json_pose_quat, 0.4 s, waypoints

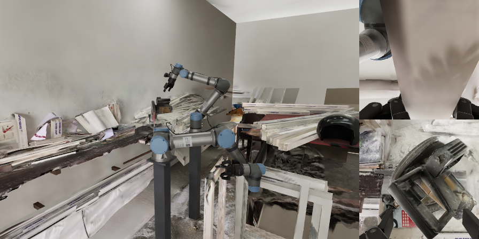R 371 -373 429, 49 0 -87, -1 -100 -1, 88. L -403 276 -17, 85 53 0, 0 0 -100, 52. Camera -769 1497 600, 45 -87 -21, -89 -46 0
{"right": {"position": [0.371, -0.373, 0.429], "rotation": [0.004, -0.967, 0.004, -0.256], "gripper": 0.088}, "left": {"position": [-0.403, 0.276, -0.017], "rotation": [0.618, -0.618, 0.343, -0.343], "gripper": 0.052}}

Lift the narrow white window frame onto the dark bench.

{"left": {"position": [-0.392, 0.408, 0.083], "rotation": [0.629, -0.628, 0.323, -0.325], "gripper": 0.012}}
